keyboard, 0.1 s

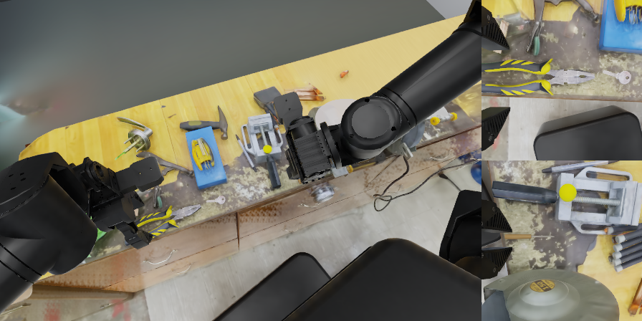R 156 630 275, 14 97 22, 95 -19 25, 20. L -228 631 150, 6 100 2, 39 0 -92, 74. Camera 701, 0 90 44, 100 0 0

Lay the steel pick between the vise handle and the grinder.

R> a1 r8 s3 x1 L> r8 s1 z2
